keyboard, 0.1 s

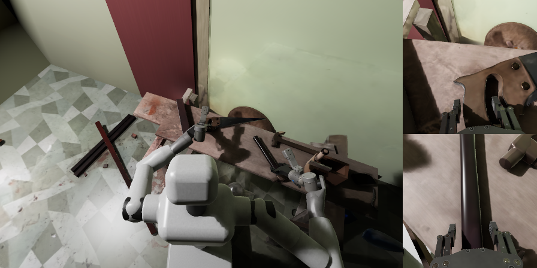R 418 1124 469, -28 73 62, 91 0 41, 54. L 11 1121 759, 13 70 70, 98 1 -19, 51. Camera 1145, -1 85 52, 100 1 0

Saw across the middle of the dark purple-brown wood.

R> r4 w1 L> a1 r3 s3
